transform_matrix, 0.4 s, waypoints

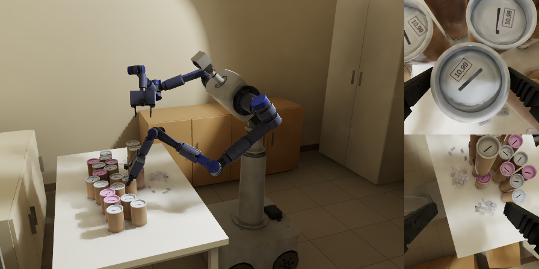R 636 -175 323, 11 41 -91, 97 -25 1, 82. L 794 199 99, 47 -11 -88, -21 -98 1, 81. Base. Camera 989 1879 949, -31 -89 -34, -94 33 0
right matrix: 0.227 0.967 0.112 0.636 0.878 -0.253 0.405 -0.175 0.420 0.007 -0.907 0.323; gripper: 0.082
left matrix: 0.859 -0.211 0.465 0.794 -0.183 -0.977 -0.106 0.199 0.477 0.006 -0.879 0.099; gripper: 0.081
base: 0.000 0.000 0.000

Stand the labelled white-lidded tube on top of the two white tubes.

right matrix: 0.227 0.967 0.112 0.636 0.879 -0.253 0.405 -0.175 0.420 0.007 -0.907 0.323
left matrix: 0.860 -0.212 0.464 0.794 -0.185 -0.977 -0.105 0.199 0.476 0.004 -0.880 0.093; gripper: 0.058
